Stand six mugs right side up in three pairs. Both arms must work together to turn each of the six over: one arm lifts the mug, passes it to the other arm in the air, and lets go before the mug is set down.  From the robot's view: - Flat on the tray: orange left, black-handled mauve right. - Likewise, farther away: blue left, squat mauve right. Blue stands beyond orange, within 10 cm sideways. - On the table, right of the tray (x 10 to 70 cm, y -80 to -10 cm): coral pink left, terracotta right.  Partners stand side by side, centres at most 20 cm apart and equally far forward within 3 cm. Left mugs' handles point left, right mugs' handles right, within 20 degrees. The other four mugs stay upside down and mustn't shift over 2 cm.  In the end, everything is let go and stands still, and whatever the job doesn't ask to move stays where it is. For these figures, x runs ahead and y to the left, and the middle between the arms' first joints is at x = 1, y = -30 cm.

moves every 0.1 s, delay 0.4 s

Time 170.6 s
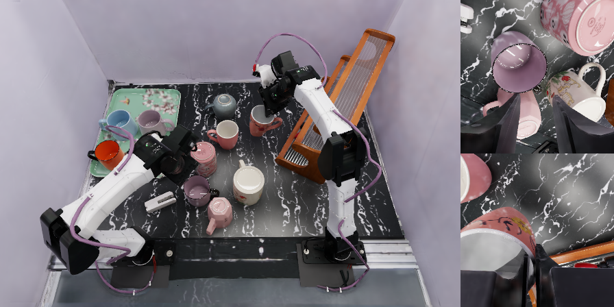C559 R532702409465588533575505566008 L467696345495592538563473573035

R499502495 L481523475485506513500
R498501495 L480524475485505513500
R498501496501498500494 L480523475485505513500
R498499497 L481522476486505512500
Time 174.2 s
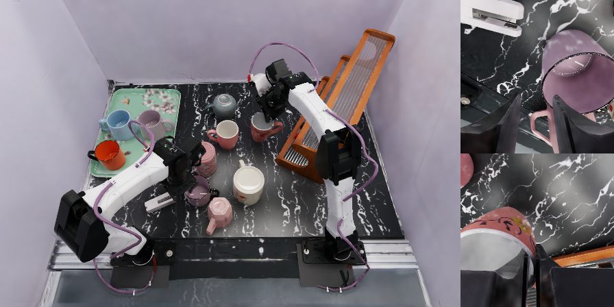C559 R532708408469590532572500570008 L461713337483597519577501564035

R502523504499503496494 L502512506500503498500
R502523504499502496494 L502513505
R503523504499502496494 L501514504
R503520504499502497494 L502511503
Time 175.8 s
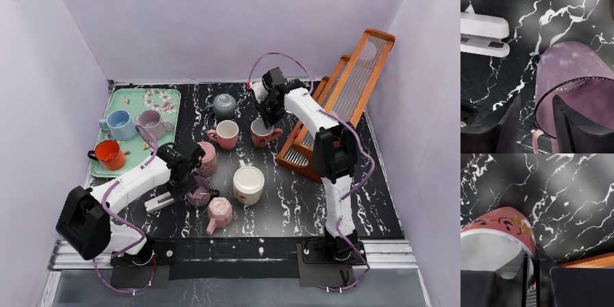C559 R534718408475592530575499566008 L461721339486597521582499558035

R499496500
R500497500
R500497500
R500497500
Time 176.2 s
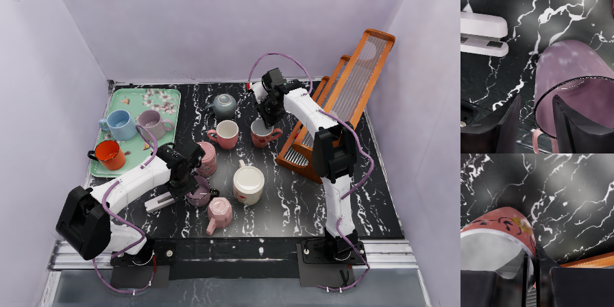C559 R533718408475592530575499566008 L462721339487597521582499557035

R500497500
R500497500
R500497500500500501527 L500500500500499500465
R500497500500500501527 L500500500500499500465
R500497500500500500524 L500500500500499500478
R500497500
R500497500
R500497500
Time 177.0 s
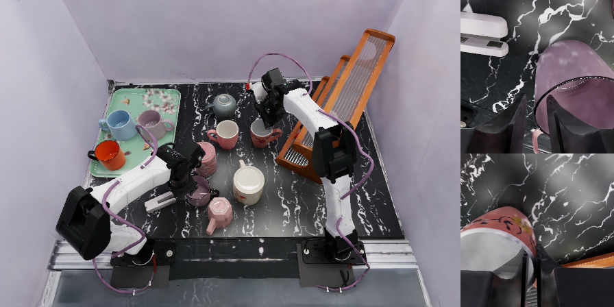C559 R533718408475592530575499566032 L462721339487597521582499557005

R500497500
R500496499 L500486500
R501495498 L500473500
R502495497 L500458501
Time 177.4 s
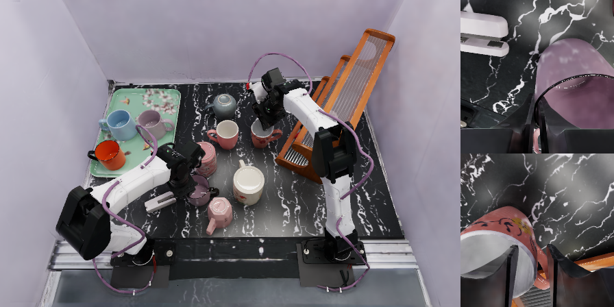C559 R533717408475592530575499566033 L462721339487597521582499557005

R502495496 L502446505
R502496496 L502445507503500497496
R502495496 L491449506502500497497
R502494497 L481454505
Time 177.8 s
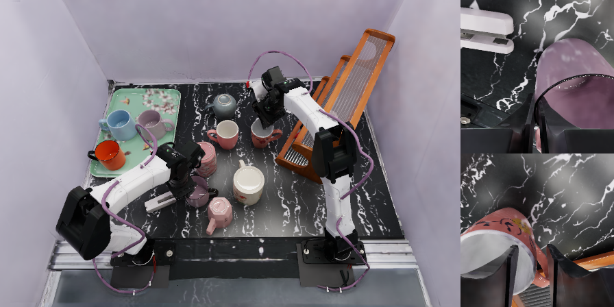C559 R533716409475592531575498566033 L461718338485597518582502558005

R502494497 L476456505500502497497
R502493497 L471458507502504497497
R503494496 L468462508503505496497
R503493496 L466466508504506496497
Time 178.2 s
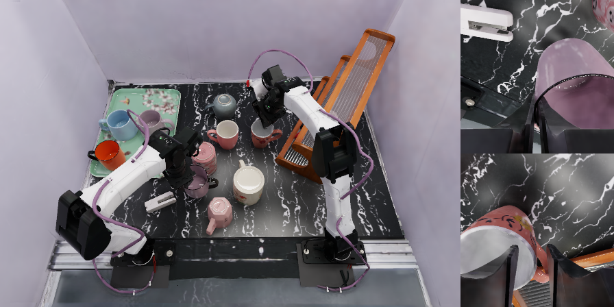C559 R533714408475592531575499566033 L459704341486597520580499561005

R503493496 L464471512505505498497
R503492496 L465475516507505499497
R503491497 L466478519508504500497
R503490497 L467484524508502503497
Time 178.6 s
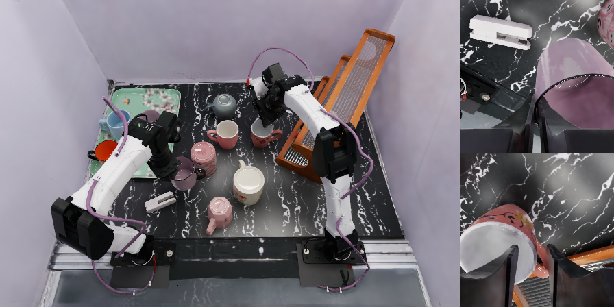C559 R533712408475592531575498566033 L448697345486598517577500564005

R504490497 L468489530509501505497
R504491496 L469494535510500506497
R504491495 L467499540510499506497
R505491496 L466501543509498505497
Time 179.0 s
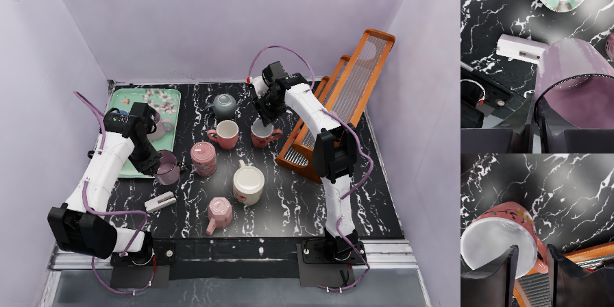C559 R533710408475592531575498566033 L436694348484597516575501567005

R505490496 L466502544509498504497
R505490496 L469504546506500500497
R505492496 L472504548506502497497
R505494496 L476502547506503495497
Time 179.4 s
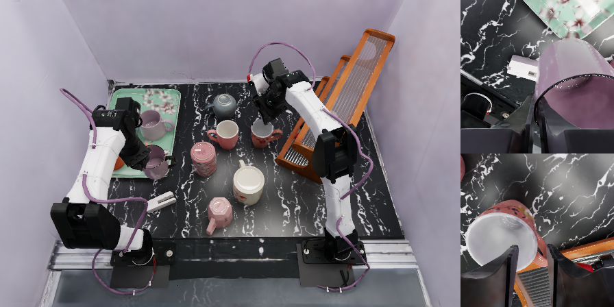C559 R533707408475592531575498566033 L426696354480597516571503570005

R505496496 L485499539507504495497
R504498496 L494501530508505497497
R505500496 L500501524508505498497
R504500497 L502503521508505499497
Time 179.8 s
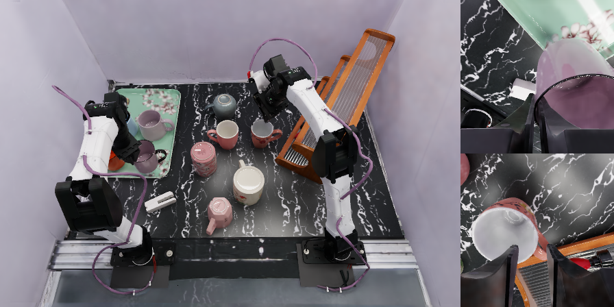C559 R533703408474591532575498566033 L416703364480597511567505574004

R504501498 L502506518507504499497
R504501498 L502509515506504499497
R504502498 L502507513505503499497
R504504498 L501505514505503499497
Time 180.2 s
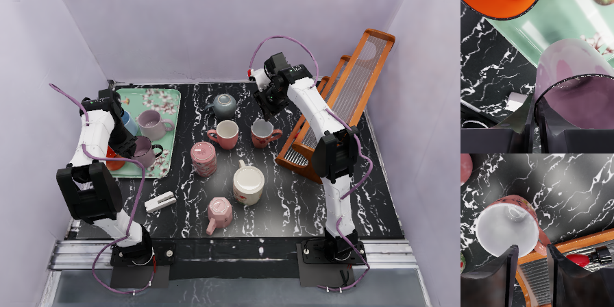C559 R534701407474591532575498566033 L414705369482598513568503573004

R504504498 L501504515505503499497
R504504499 L501505514505503499497
R504504499 L501504512505503499497
R504505499 L502501511505503499497
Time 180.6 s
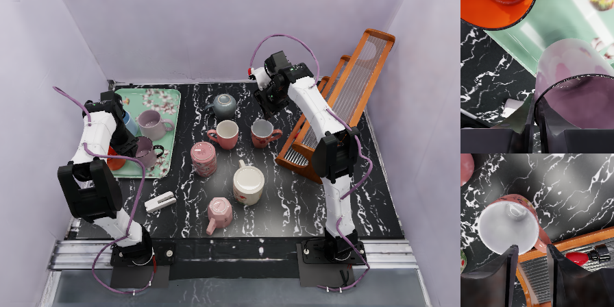C559 R534700407474591532575498566033 L414709370482598513568503573004

R503507499 L502498510505503499497
R503507499 L502496510505503499497
R503507500 L502496510505503499497
R503507500 L502496509504503499497
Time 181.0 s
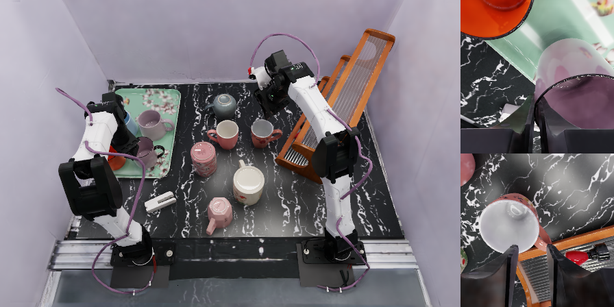C559 R534699407474591532575498566033 L413712371482598513568502573004

R502506500 L501497508504503500497
R502506500 L501497506503502500497
R502506501 L501497505
R501506501 L501497503
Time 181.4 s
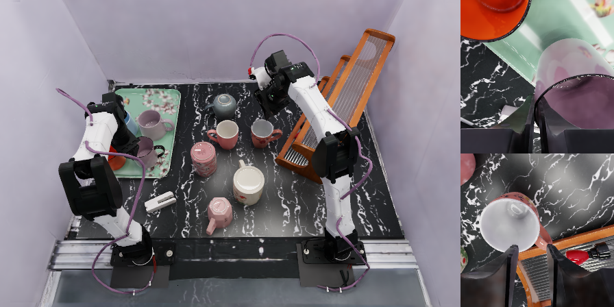C559 R534699406474591531575499566033 L414712372483597515569501573004

R501506501 L501497502
R501505501 L500497501
R501503501 L500497501
L500497501
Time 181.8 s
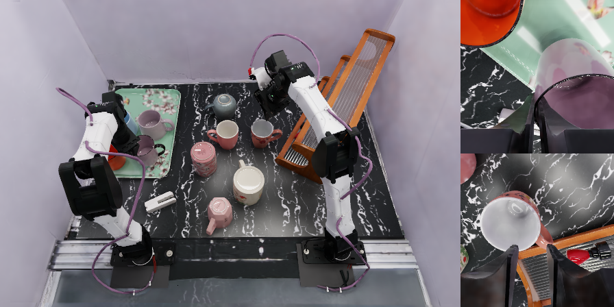C559 R534699406474592531575499566033 L414712373484597517570500572004

L500497501
L500498501
L500498501
L500498501
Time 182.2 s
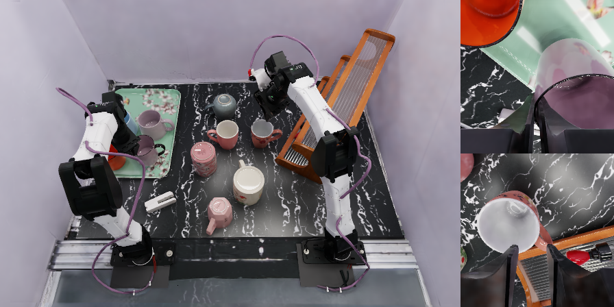C559 R534701406475592530575499566033 L414712373484597517570499571005

L500498501
L500498501
L500505501
L500510500500500501497
L500515500499500502497
L501518498
L501518495497500501497
L501519494496500501497
L500519495497499501497
L500521495497499501497
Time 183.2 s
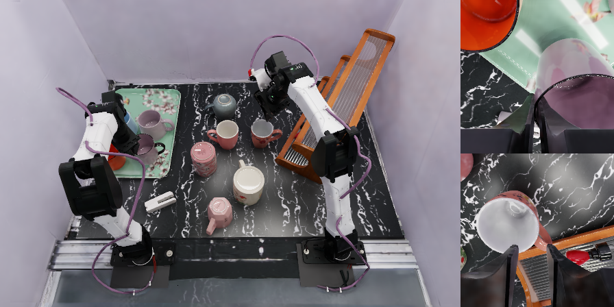C559 R534701406475592530575499566033 L414713374483597519570498571005

L500523494496499501497
L500522494496499501497
L499519495496499501497
L499517494496499501497
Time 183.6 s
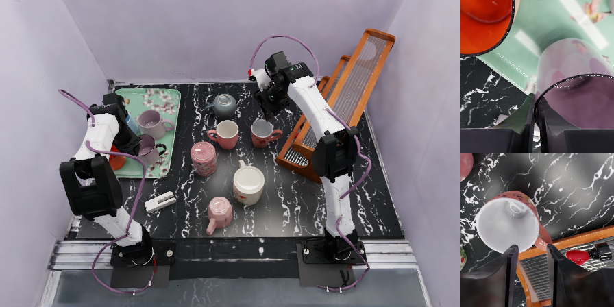C559 R534701406475592530575499566033 L414714374483597519570498571005

L499515494496499501497
L499514493496499501497
L500514493496499501497
L500514492496499501497
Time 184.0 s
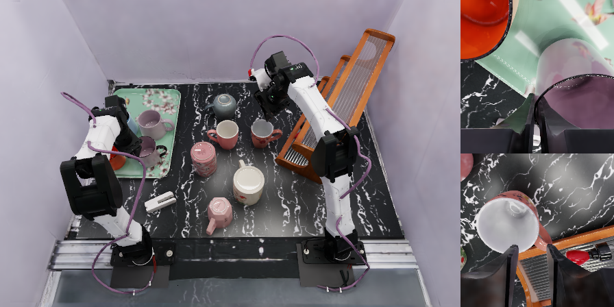C559 R534701406475592530575499566033 L414716375483597519570498571005

L500512493496499501497
L500508496497499501497
L499503499
hold
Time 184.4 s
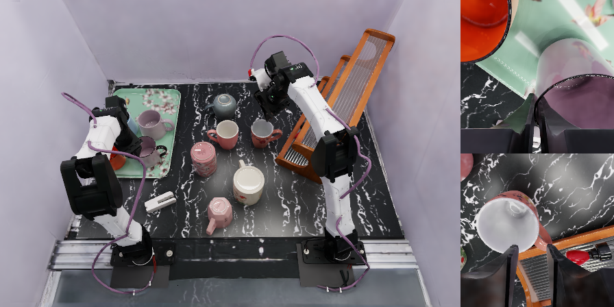C559 R534701406475592530575499566033 L414718374483597518570499571005

hold
L500500500500499500530
L500500500500500500530
L501500499500500499526
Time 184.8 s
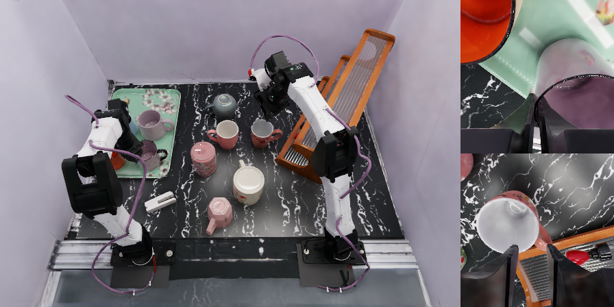C559 R534701406475592530575499566033 L414720373482597516570501571005

L501500498
L501501497
L501500497
L501501497
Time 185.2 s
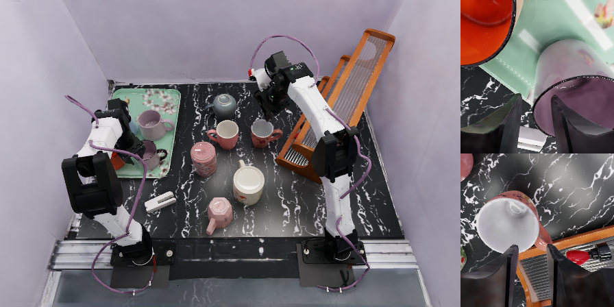C559 R534701406475592530575499566033 L414720374481597517570501572033

L501487496
L502474496
L503453495
L503435498
L502424497
L503421492
L504444487
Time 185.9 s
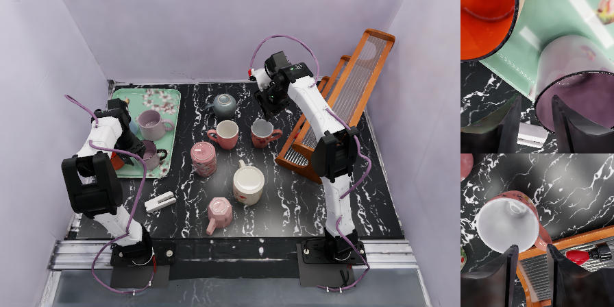C559 R534701406475592530575499566033 L414717372482597515570502572033

L504469485496500499500
L504494483493500499500
L503499488494500499500
L502498494
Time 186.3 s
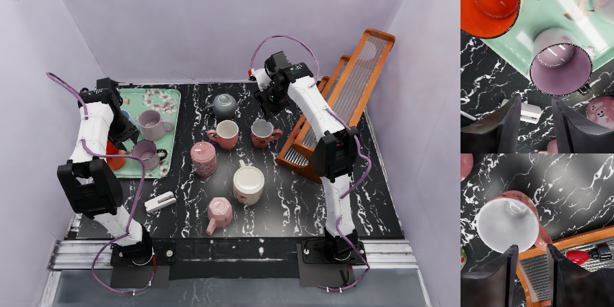C559 R534701406475592530575499566033 L413694376481596522570497572033

L502497497
L501497499
L500497501
L499498502
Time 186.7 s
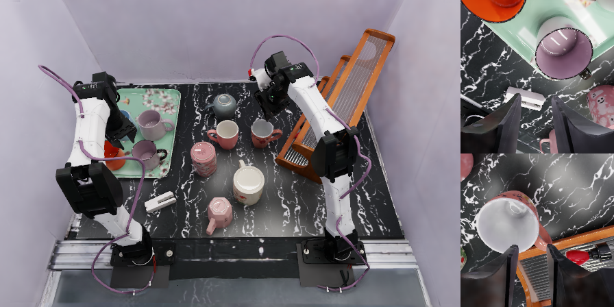C559 R534701406475592530575499566033 L414693372482597516570501571033

L499499502
hold
hold
hold
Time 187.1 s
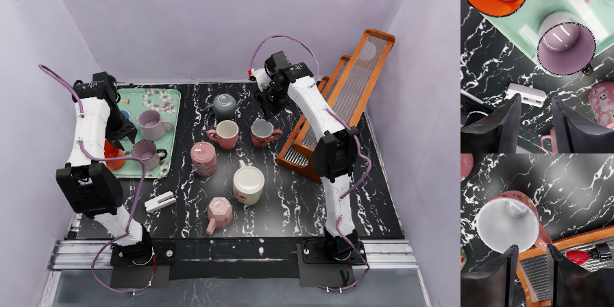C559 R534701406475592530575499566033 L415692372482597516570501571033

hold
hold
hold
hold
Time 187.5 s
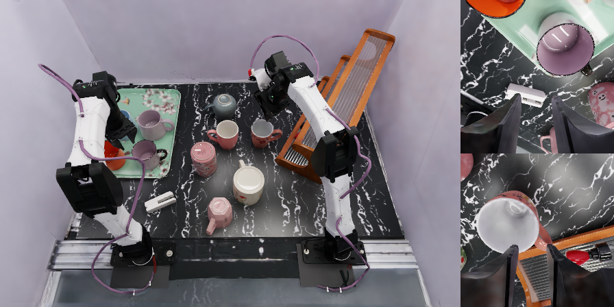C559 R534701406475592530575499566033 L415692372482597516570501571033

hold
hold
hold
hold
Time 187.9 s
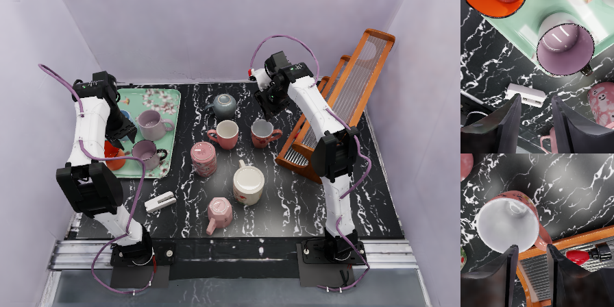C559 R534701406475592530575499566033 L415692372482597516570501571033

hold
hold
hold
hold
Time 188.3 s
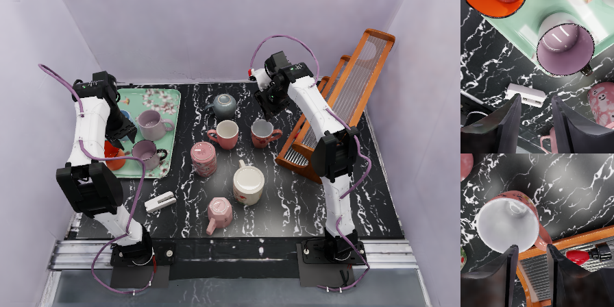C559 R534701406475592530575499566033 L415692372482597516570501571033

done
